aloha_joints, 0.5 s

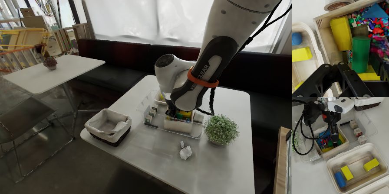R joints 36 31 -33 -129 -10 154 10, 534 -41 48, 0 -35 -94, -8 93 -35, 44. Camera 270 473 542, 56 -61 -56, -77 -64 -7
[0.623, 0.544, -0.579, -2.251, -0.174, 2.692, 0.178, 0.50]

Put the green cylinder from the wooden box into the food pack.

[0.584, 0.558, -0.545, -2.258, -0.151, 2.735, 0.154, 0.49]
